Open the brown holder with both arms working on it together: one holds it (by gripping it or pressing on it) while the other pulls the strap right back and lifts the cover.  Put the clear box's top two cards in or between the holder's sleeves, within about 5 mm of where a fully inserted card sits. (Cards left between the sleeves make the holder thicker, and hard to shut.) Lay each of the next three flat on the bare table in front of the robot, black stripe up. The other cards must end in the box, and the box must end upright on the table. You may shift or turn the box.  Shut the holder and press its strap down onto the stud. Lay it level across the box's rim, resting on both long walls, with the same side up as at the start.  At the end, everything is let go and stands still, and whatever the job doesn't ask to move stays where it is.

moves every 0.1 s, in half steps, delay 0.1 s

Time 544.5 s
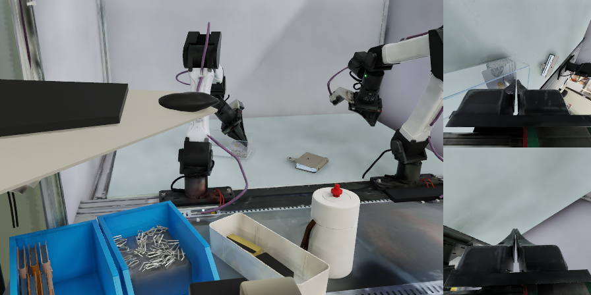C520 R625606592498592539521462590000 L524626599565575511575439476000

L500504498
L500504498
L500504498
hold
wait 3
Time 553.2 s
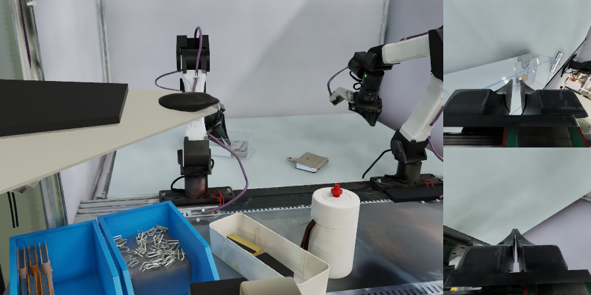C520 R625606592498592539521462590000 L507628604565575510575438477016

L489478506
L495470497500502500495
L501464494498502500494
L523466489500502500488
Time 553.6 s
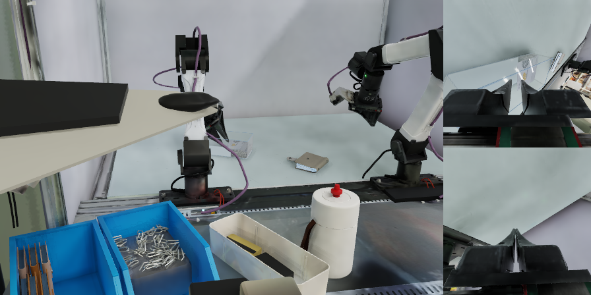C520 R625606592498592539521462590000 L506626606565575510575438476017

L542468482500500500492
L563476477502500500489
L573478473
L564482479
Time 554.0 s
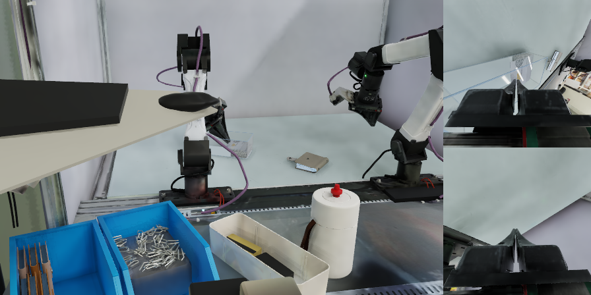C520 R625606592498592539521462590000 L510625603566575507574437477000

L549488489506494501500
L538494494506492501500
L534494497507492503500
L528492498507494503500
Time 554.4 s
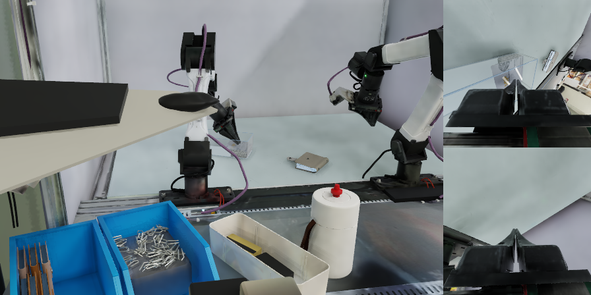C520 R625606592498592539521462590000 L518625600566575506574437477000

L522494501508496503500
L516496500508496503500
L516500498509496505500
L512498498507496505500
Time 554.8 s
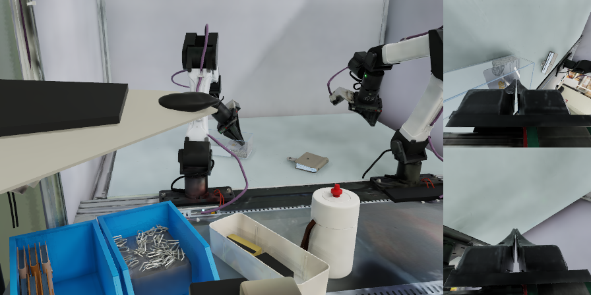C520 R625606592498592539521462590000 L521626600567574507574436477000

L510498501509496505500
L505498503509496505500
L502500502509496505500
L502500502507496505500
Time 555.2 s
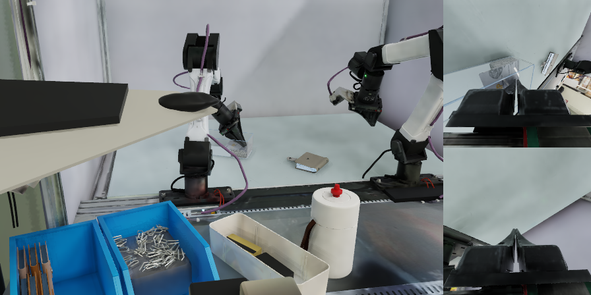C520 R625606592498592539521462590000 L523627599567574507573436477000

L502498500507496505500
L502498500507496505500
L502498500507496505500
L502498500507496505500
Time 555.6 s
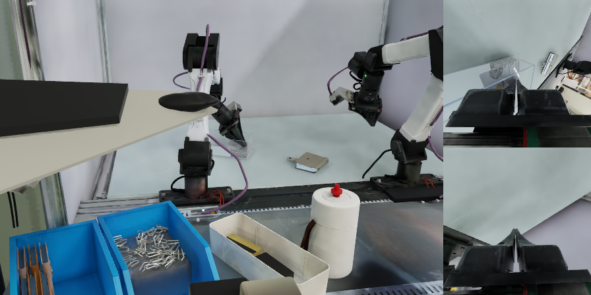C520 R625606592498592539521462590000 L523627599567574507573436478000

L502498500507498505500
L502498500507498505500
L500498502505498505500
hold
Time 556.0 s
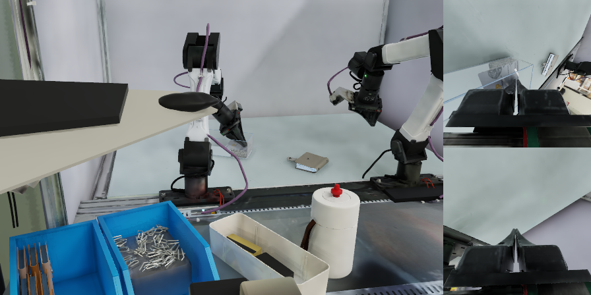C520 R625606592498592539521462590000 L523627599566575509574437476000

L496498503
hold
hold
hold
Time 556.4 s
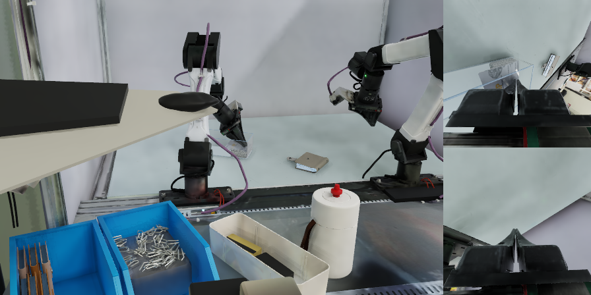C520 R625606592498592539521462590000 L523627599565576511575439477000

hold
L496500501
L492500503
L490500503500498498500
L488500504500496498500
L486498504
L485500506
L483500507500496498500
L485500506500496498500
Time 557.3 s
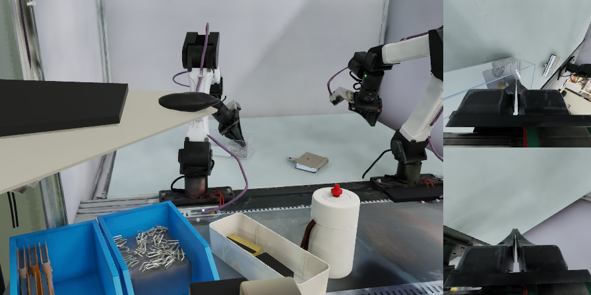C520 R625606592498592539521462590000 L522627600564576512576439478000

L485500506500496498500
L485500506500496498500
L488500504
L490500503
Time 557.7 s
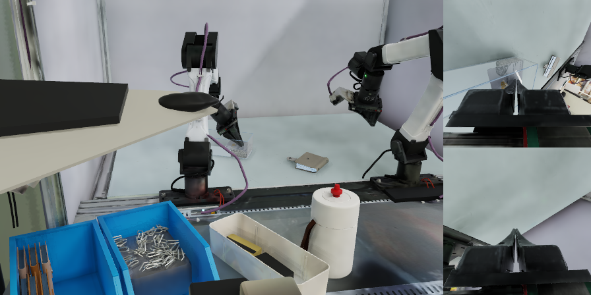C520 R625606592498592539521462590000 L520627601564576513576439479000

L494500503
L494500501
L496500501
L496500501
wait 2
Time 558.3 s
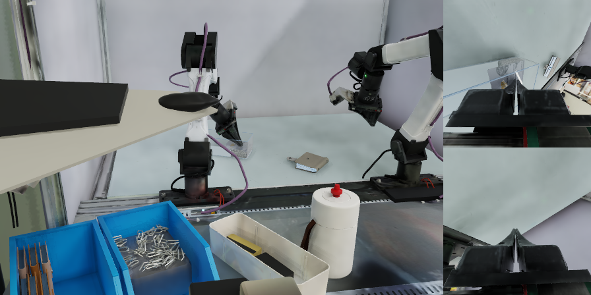C520 R625606592498592539521462590000 L519627601564576513576439480000

hold
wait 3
L505494495500506500500
L507490491500512500500
L507480491498512500514
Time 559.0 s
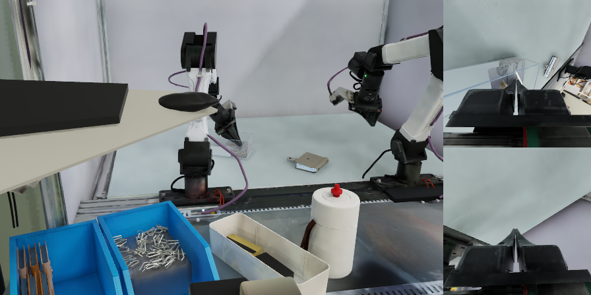C520 R625606592498592539521462590000 L519627601564576514576439479000

L505472493498510500507
L477470507498506500513
L448472518500504500505
L425482527500504500514
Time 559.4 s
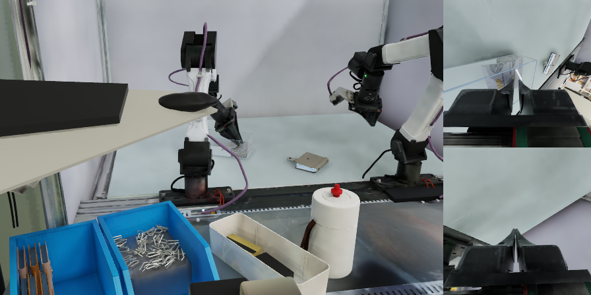C520 R625606592498592539521462590000 L518624601565576511576439477011

L417498526498502498509
L439512511494506499506
L465528497490508497500
L481532495492508497500
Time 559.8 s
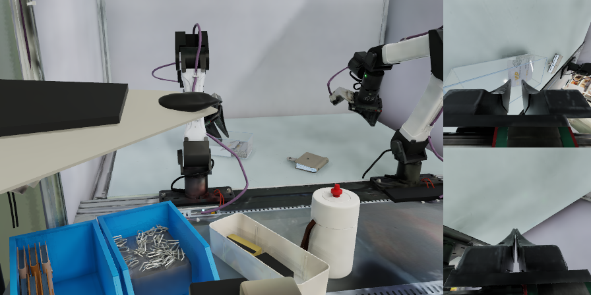C520 R625606592498592539521462590000 L504623606564576515577440477022

L496532499493506497500
L504532499495506497500
L514522498495504497500
L522516497
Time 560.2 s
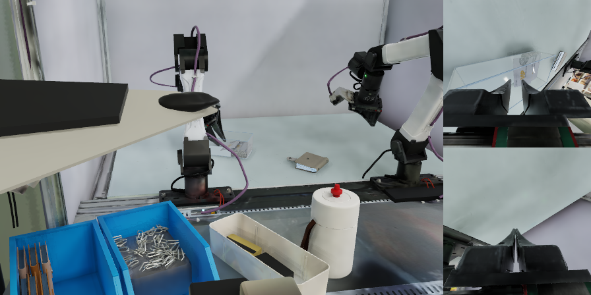C520 R625606592498592539521462590000 L503626605564576512576440476022

L526514496
L525514492495500497500
L531512491495500497500
L531508491493500497500
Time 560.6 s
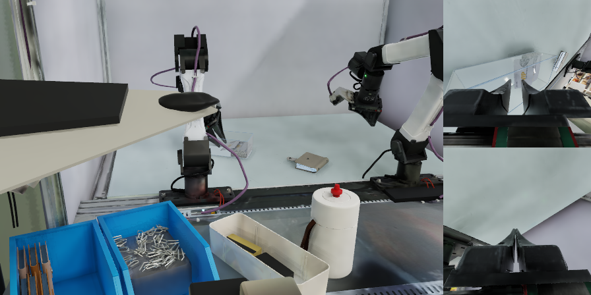C520 R625606592498592539521462590000 L504628605564576512576440475022

L529502494495500497500
L528498496
L522498497
L519496495
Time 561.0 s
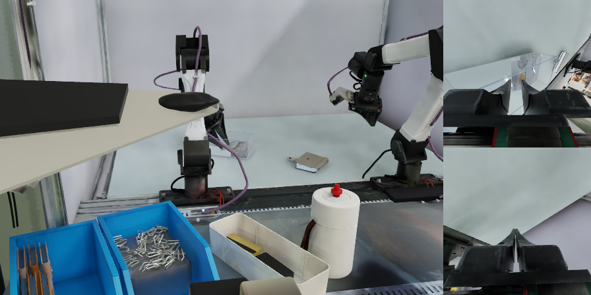C520 R625606592498592539521462590000 L506629604564576511576440475022

L518494497
L516494498
L516494498
L516494496
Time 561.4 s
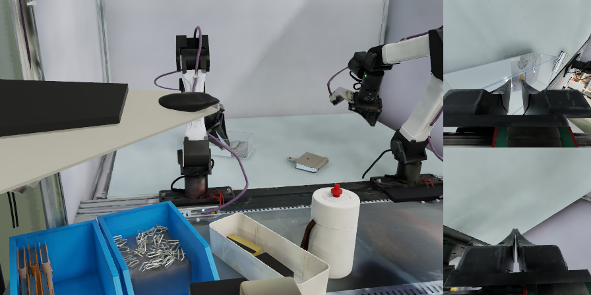C520 R625606592498592539521462590000 L506629604564576511576440476022

L514494496
L510494499
L504496499
hold
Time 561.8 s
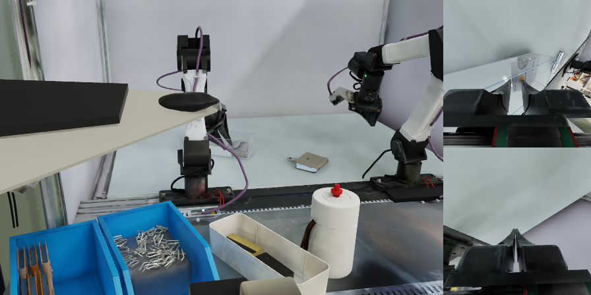C520 R625606592498592539521462590000 L508629604565576510575439476022

hold
hold
hold
hold
hold
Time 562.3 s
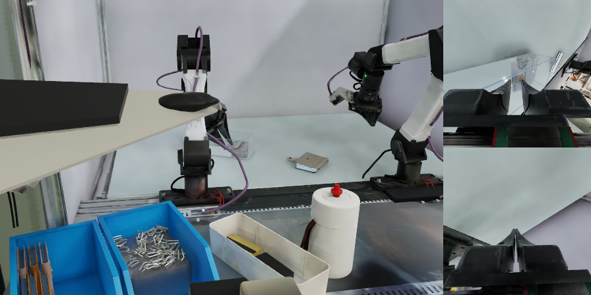C520 R625606592498592539521462590000 L509628604565575510575438477022

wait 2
L498500500498498500500
L500498500496494499500
L504500497496496499500
L508500497
L506500499
L504498501
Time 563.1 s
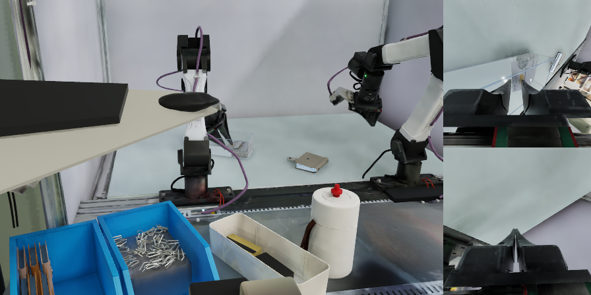C520 R625606592498592539521462590000 L509629603565575510575438479022

L504498501
L504498501
L502498502
hold
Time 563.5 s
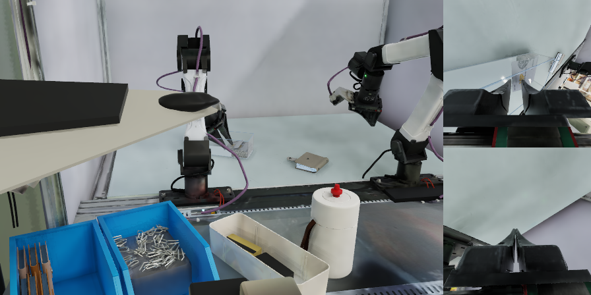C520 R625606592498592539521462590000 L509628603565575510575438479022

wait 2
L502500502500502500506
L502500502500500500506
L500500502500500500505
hold
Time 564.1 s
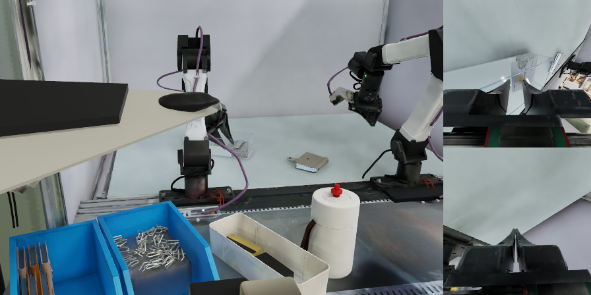C520 R625606592498592539521462590000 L509628603565575510575437479027

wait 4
L502500500
L504500499500502500500
L506500499
L508500499
L508500499
L506500499
hold
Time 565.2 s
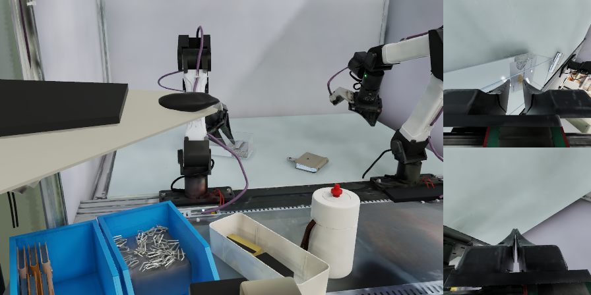C520 R625606592498592539521462590000 L510628603565575509575437479028

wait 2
L502500500500502500493
L500500500500502500493
L500500500500502500494
hold
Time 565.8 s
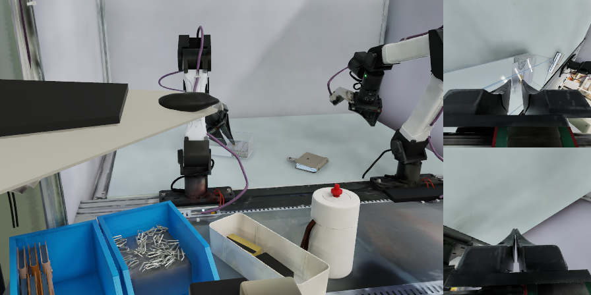C520 R625606592498592539521462590000 L511628603565575509575437479022

hold
hold
L500500502500500500495
L500500500500500500495
hold
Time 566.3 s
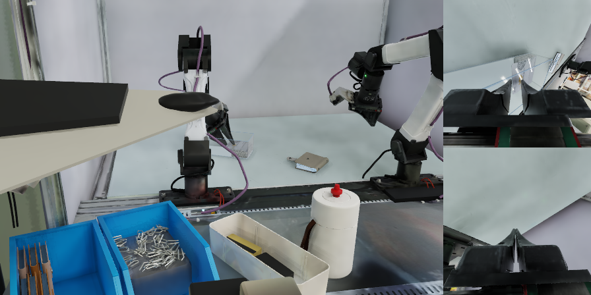C520 R625606592498592539521462590000 L511628603565575509575437478018

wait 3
L500498500
L500496498
L500492500500500500494
L500490500500500500494
L500484500500500500493
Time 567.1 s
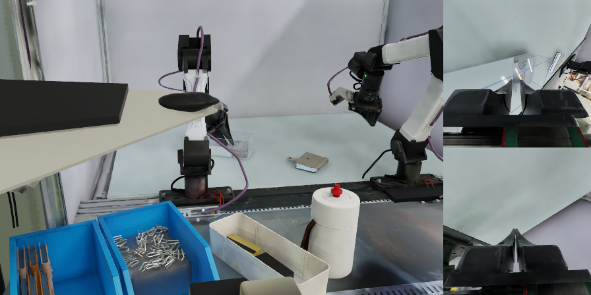C520 R625606592498592539521462590000 L511628603566575509575437478014

L498480500500500502495
L498476500500500502495
L498472500
L500468498503500504491
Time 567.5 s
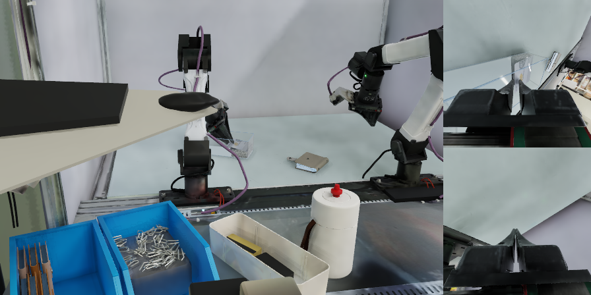C520 R625606592498592539521462590000 L511626603566574508574436479009

L502464498503500504493
L506464497503500506495
L504468497503500506500
L502472498501498506500
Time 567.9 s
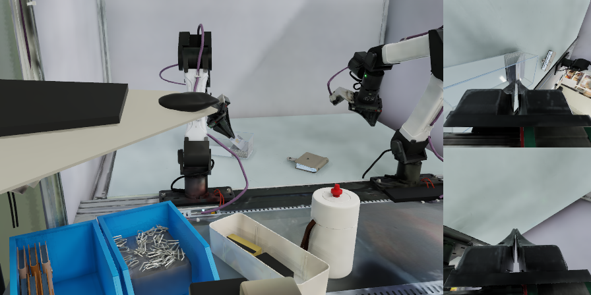C520 R625606592498592539521462590000 L513621602568573508573435478002

L498472500501496506500
L496478501501496506500
L494484501501496508500
L494488501501496508500
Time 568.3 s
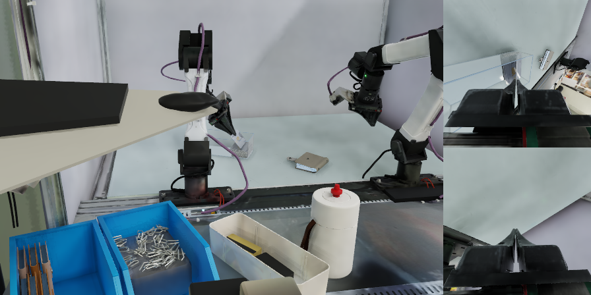C520 R625606592498592539521462590000 L514618602568573508573435477001

L494490501501496508500
L492492501501496508500
L492492501501496508500
L492492501501496506500
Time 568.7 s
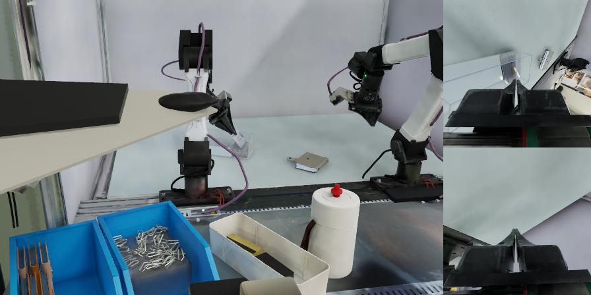C520 R625606592498592539521462590000 L514617602567574508573436477000

L494496501
L496500501
L498504500
hold
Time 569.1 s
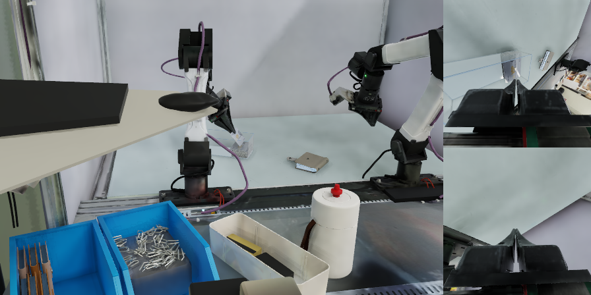C520 R625606592498592539521462590000 L513616602565575509575438478000

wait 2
L498482500505500505500
L496462501508502511500
L496440501511502521500
L498424502512502527500
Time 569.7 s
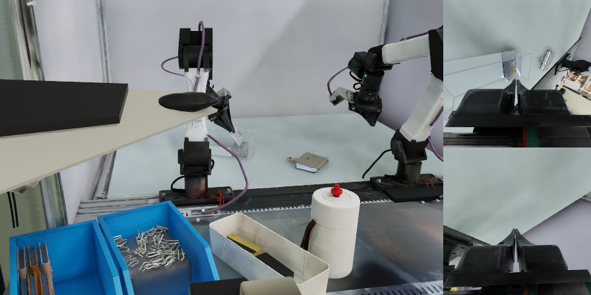C520 R625606592498592539521462590000 L512614603563577510577440477000

L494428499511500531500
L486440500509498533500
L470472517508498539500
L457496537507498546500
